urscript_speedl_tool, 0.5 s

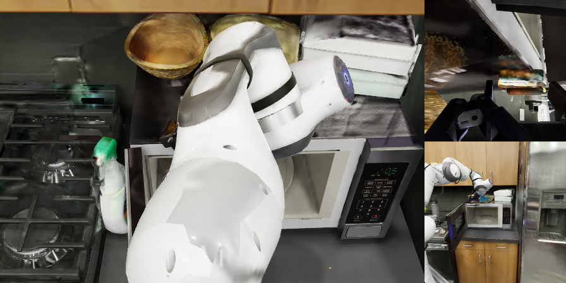R -64 621 644, -72 61 34, -43 0 -90, 67. Camera 953, 0 71 70, 100 -1 0

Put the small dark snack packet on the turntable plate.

speedl(in_tool([0.001, -0.001, 0.002, -0.01, 0.00, 0.01]), a=5)
rq_move(248)
